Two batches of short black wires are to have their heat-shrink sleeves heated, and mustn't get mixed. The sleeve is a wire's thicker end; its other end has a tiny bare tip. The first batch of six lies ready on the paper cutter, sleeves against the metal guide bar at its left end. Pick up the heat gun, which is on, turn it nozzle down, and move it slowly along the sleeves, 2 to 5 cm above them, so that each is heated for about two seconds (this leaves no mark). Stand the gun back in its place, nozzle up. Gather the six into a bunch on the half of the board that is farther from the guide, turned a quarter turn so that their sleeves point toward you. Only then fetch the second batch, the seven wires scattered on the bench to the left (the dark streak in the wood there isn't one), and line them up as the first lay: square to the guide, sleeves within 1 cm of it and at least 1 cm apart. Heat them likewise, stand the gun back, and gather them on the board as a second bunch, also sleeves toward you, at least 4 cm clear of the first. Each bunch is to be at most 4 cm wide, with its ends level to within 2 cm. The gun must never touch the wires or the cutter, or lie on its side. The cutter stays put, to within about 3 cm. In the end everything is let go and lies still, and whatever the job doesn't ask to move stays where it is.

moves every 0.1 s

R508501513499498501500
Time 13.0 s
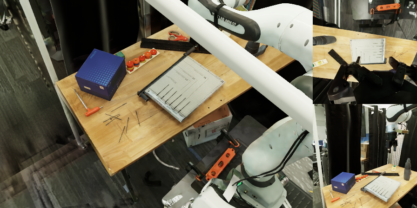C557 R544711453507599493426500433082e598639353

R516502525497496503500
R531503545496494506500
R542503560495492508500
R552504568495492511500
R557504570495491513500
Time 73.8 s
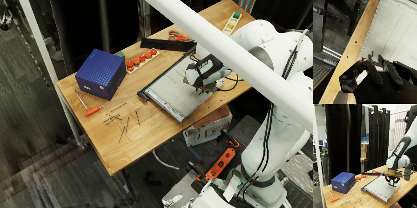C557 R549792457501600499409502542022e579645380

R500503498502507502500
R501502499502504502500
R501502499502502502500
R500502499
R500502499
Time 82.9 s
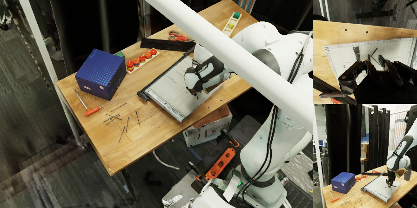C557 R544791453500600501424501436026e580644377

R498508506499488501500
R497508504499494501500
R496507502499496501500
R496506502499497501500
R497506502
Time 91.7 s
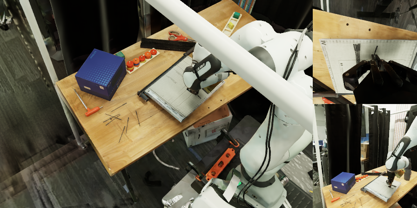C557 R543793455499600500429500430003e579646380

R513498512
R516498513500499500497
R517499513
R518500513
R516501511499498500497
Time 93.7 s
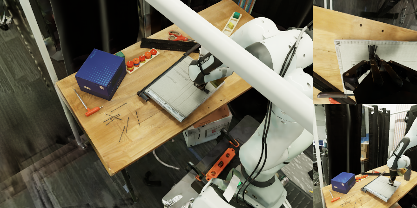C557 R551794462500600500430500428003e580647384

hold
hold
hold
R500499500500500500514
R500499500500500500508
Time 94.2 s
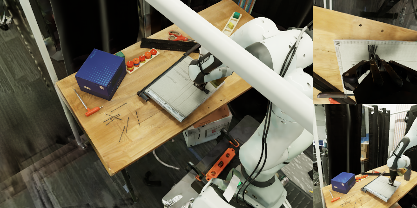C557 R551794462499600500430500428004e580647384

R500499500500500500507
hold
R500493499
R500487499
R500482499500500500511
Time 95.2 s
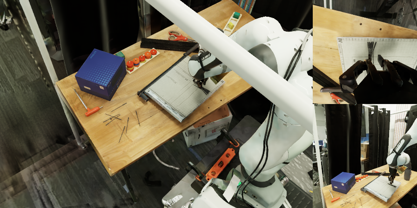C557 R550789462499600500430499428022e582645381

R504497496
R504497496
R504497496
R503497497
R503498498
R503499499
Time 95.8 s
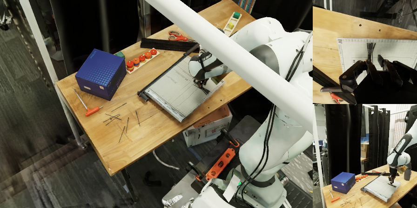C557 R551788461499600500430499428022e582645379

R502500500
hold
hold
hold
hold
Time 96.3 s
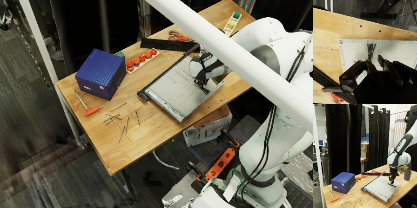C557 R552788461499600500430500428022e582645379

hold
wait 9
R477495491500503500500
R454490481500507500500
R432490472500510500500
R420491465500512500500
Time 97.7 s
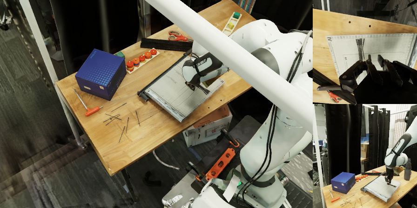C557 R539787457499600501425500434022e580645378

R419493462499514500500
R422495463499515500500
R424497465498515499500
R424500467498515499500
R423502468498515499500
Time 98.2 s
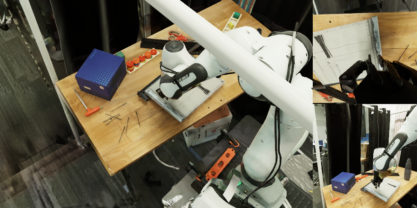C557 R508784442498600502414499448022e572645375

R422504468498516498500
R421507468498516498500
R421510469498516498500
R435526476497514498500
R450542483497513498500
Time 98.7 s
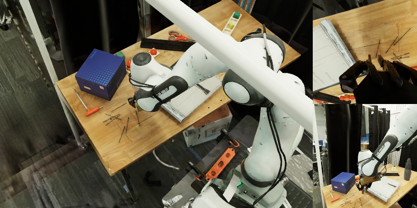C557 R480787428498600502406499466022e560650376

R472550493498511498500
R485551501498509498500
R493543506499506499500
R495533507500504500500
R495520505
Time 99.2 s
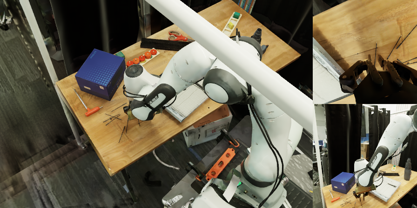C557 R476802427500600500403500475022e550658382

R495510503
R495503501
R496501501
R497501501
R498501501
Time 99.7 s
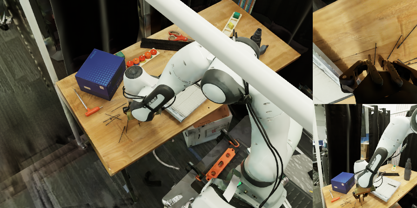C557 R475803427500600501403500475022e549659383

R499502501
R499502501
hold
hold
hold
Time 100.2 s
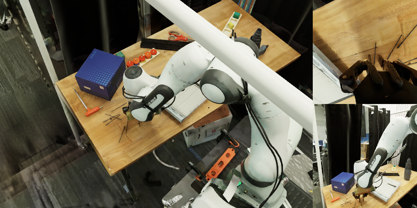C557 R475804428500600500403500475022e549660383

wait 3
R499502499
R498504499
R497505499
R497506499
R497506499
R498505499
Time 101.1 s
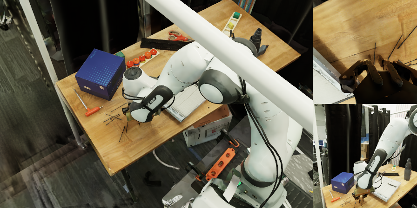C557 R474806428500600500403500475022e548661383

R498505499
R499504499
R499504499
R499504499
R500505499
R500506499
R500507499
R500508499
R500509499
R500510499
R500511499
R500500500
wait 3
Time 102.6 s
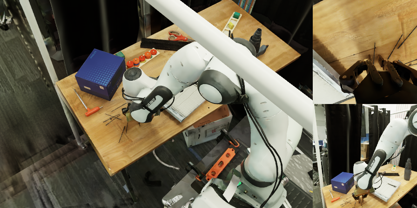C557 R474806428499600501403500475022e547661384

R500500499500500500478
R500500499500500500478
R501500499500500500481
R501501499500500500491
hold
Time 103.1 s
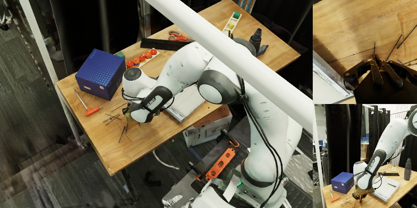C557 R473806428499600501403499475002e548661383

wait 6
R502480500499490499498
R503460501499481499498
R508448507499465499498
R514440511499454499498
R525447521499447499498
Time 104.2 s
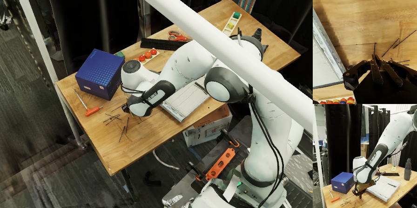C557 R473798429499600501413500451002e551658383

R533457527499444499498
R540473530499442499498
R542484531499442499498
R542491530499441499498
R540493530499441499498
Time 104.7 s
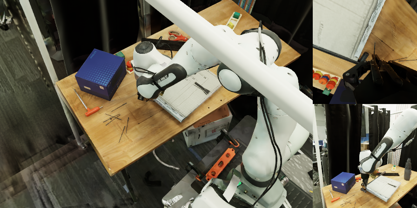C557 R484788443500600501465500406002e561654386

R538493529499441500498
R537492530499441500498
R536492530499441500498
R536493531500441500498
R532496530500447500498
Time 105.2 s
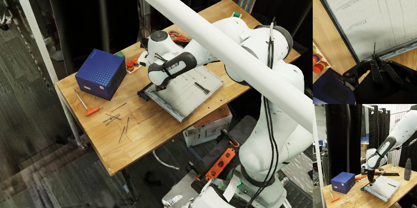C557 R498788457500600500536500407002e568654391

R527500528499453500498
R515507517499468500498
R504513507499480500498
R495514499499489500498
R490513497499493501498
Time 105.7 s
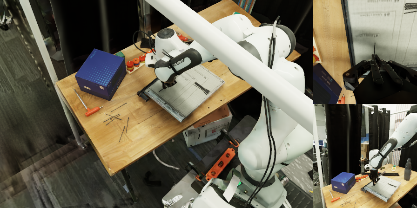C557 R506792462502600500568499427002e571655395

R489509498499495502498
R489506500500497502498
R491502502501497502498
R492499503501497502498
R493498504501498502498
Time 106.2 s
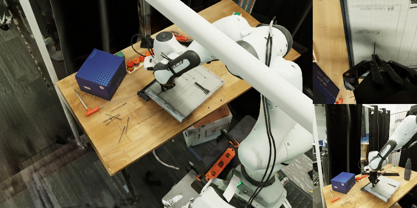C557 R504795461502600499569498428002e570657397

R494497504501498502498
R494497504501498502498
R494497503501498502498
R495498502
R496499501
R499499501
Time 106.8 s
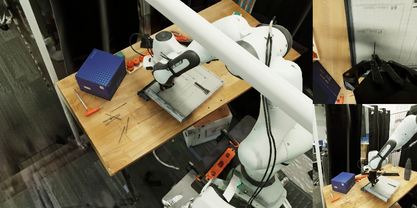C557 R503794462501600500570500429002e570657397

hold
hold
hold
hold
hold
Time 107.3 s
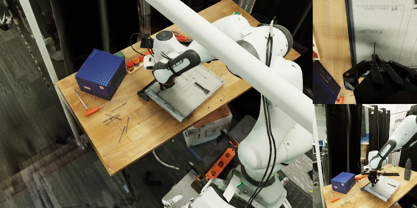C557 R503794462500600500570500429002e570657397

hold
hold
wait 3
R500500500500500500514
R500500500500500500509
R490483487500497500507
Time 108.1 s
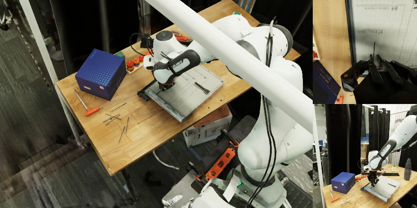C557 R503794462500600500571500429011e570657397

R479467474500494500500
R465467455500491500500
R458471440500488499500
R456481429499487498511
R456490424499487497511
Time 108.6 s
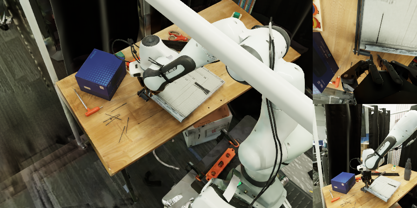C557 R486787446497600500581502441017e568654391

R458494424499488497509
R459495428500488497500
R460496431500488497500
R459497433501488496500
R458501435501489496500
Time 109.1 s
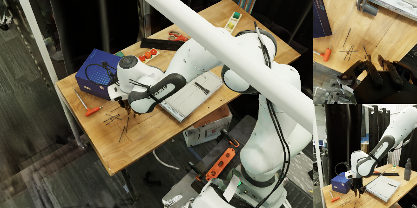C557 R467786418497600499590502457022e561654386

R454505437501489497500
R462522451500489497500
R471538465500490497500
R485546483500493497500
R492548496500495497500
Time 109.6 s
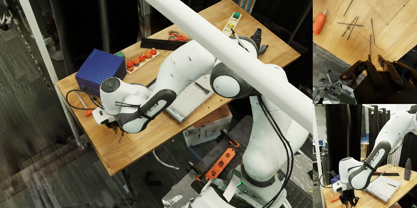C557 R455794400499600499596501472022e552659386

R495540504
R496532505
R496519504
R496509503
R496503502
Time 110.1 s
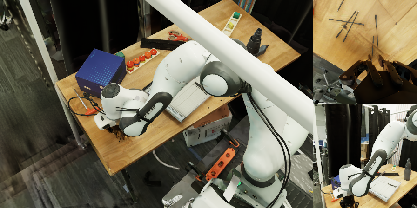C557 R455804401500600498597500474022e547666390

R497500502
R498500502
R500501502
hold
hold
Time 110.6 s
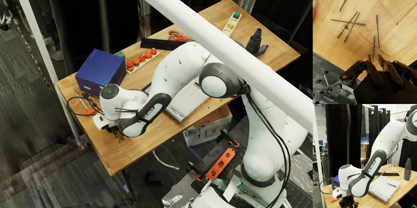C557 R454804401500600499596500474022e546666390

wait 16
R500501500
R500504500
R500506500
R500507500
R500508500
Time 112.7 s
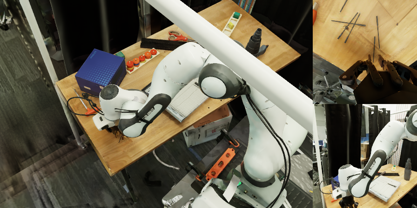C557 R454804402500600500596500473022e546666389

R500509500
R500510500
R499511499
R499512499
R498512499
R498512499
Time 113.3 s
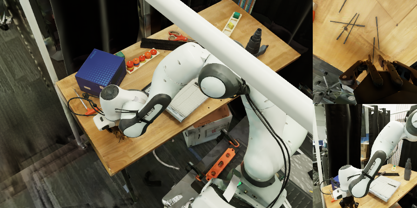C557 R455805402501600500596499473022e546666389

R497512499
R497512499
R496512499
R496512498
R495512498
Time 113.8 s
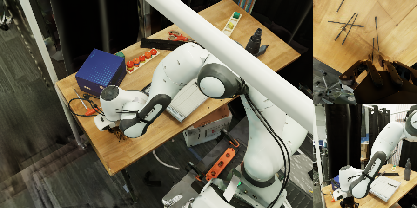C557 R455806402502600500596499473022e545667390

R494511499
R494510499
R494510499
R494510499
R494510499
R500500500500500500500
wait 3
R500500500500500500478
R500500500500500500478
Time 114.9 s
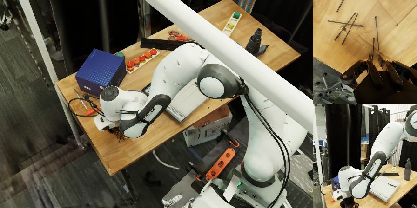C557 R455806402502600500596499473019e545667390

R501500500500500500481
R501500500500500500491
hold
hold
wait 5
R502480500499510501499
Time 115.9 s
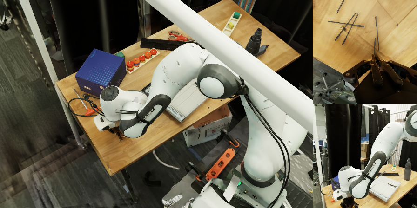C557 R455806402501600501596499473002e545667390

R502460501499520502499
R507448506499535502499
R514442510500546501499
R527450517500553499499
R535460523499556498499
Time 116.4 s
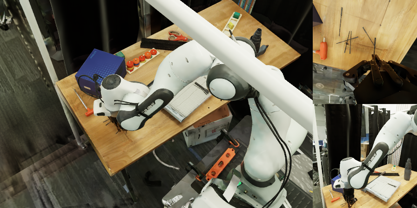C557 R456792407499600500572501431002e551659384

R540474527499558499499
R541484528499558499499
R541490528498558499499
R538493527499558500499
R535494527499558501499
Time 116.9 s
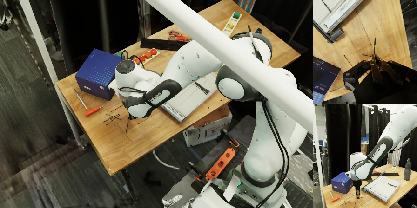C557 R469788420501600500514500401002e557654381

R533494526500558502499
R532494526500558502499
R532494526499558502499
R532494526499558502499
R531494526499558502499
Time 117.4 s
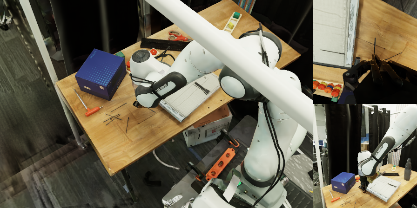C557 R484788435501600501437501422002e561651380

R531494526500558501499
R530495526499558501499
R530495525499558502499
R529496525499558502499
R530496526499558502499
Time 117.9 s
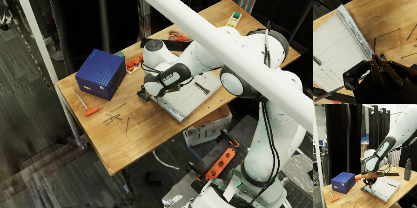C557 R497788448501600501401501485002e563651381

R529496526499558502499
R528496526499558502499
R528496526499558502499
R525499525499553501499
R522503524499547501499
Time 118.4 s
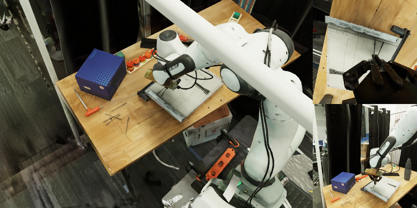C557 R509787459501600502413500549002e565651383

R511510514498531501499
R500517505498518501499
R491520498498509501499
R487521496498504501499
R487518496498502501499
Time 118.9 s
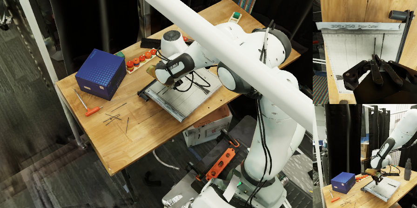C557 R513791462501600501429500570002e563652385

R488514497
R489509499
R490506500
R490504500
R490503500
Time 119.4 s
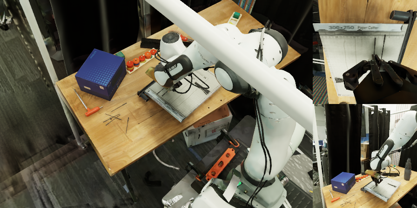C557 R513793461501600501429500570002e562653385

R490503499
R492504499
R495503499
R498502500
hold
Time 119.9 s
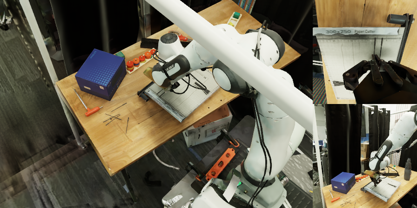C557 R510794461500600500429500571002e561654386

hold
R502499500
R502499499
R502499499
R501499499
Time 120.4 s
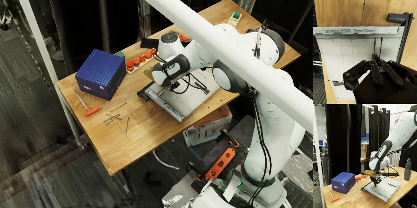C557 R510795461500600500430500571002e561654387

R501499498
R501499498
R501499498
R501499499
R501498499
R501498499
R501498500
R501498500
R501498500
R501498500
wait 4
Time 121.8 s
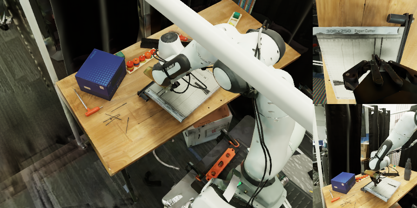C557 R510794461500600500429500571002e561654386

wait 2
R500501499
R499501498
R499501498
R499501498
R499500498500500500514
R499500498500500500510
R487484487501496500507
R475467476501491500500
